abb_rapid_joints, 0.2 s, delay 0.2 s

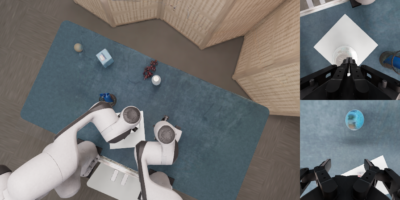R joints 21 -17 1 -160 0 143 68, 343 -113 147, 0 0 -100, -100 1 0, 78. L joints -44 -16 14 -153 1 123 123, 287 69 167, -23 9 -97, 34 94 0, 1. Camera 412 -11 1200, 5 1 -100, 39 -92 1
T_ROB_R: MoveAbsJ [21.4,-16.8,0.8,-160.4,0.1,143.4,67.5], vmax, fine, tool0;
T_ROB_R: g_MoveTo 78.3;
T_ROB_L: MoveAbsJ [-44.2,-15.5,13.5,-152.8,0.9,123.4,123.0], vmax, fine, tool0;
T_ROB_L: g_MoveTo 1.3;

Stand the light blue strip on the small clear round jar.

T_ROB_R: MoveAbsJ [19.8,-16.3,-1.3,-160.6,-0.6,144.2,64.4], vmax, fine, tool0;
T_ROB_R: g_MoveTo 78.5;
T_ROB_L: MoveAbsJ [-45.1,-11.2,13.3,-150.6,-0.7,125.3,123.4], vmax, fine, tool0;
T_ROB_L: g_MoveTo 0.5;
